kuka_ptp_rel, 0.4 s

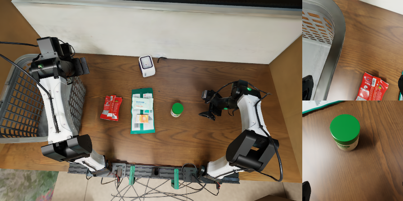R joints -16 102 81 -71 -41 -92, 335 -235 165, 16 62 -76, 97 -24 0, 97. L joints 20 102 118 -71 3 -2, 411 386 331, 57 16 -81, 33 -94 4, 90. Camera 26 36 908, 40 0 -92, 6 -100 2

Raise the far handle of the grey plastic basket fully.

R: GRIP(96.6)
L: PTP_REL {A1 3.67, A2 1.37, A3 -0.57, A4 2.75, A5 4.00, A6 6.43}
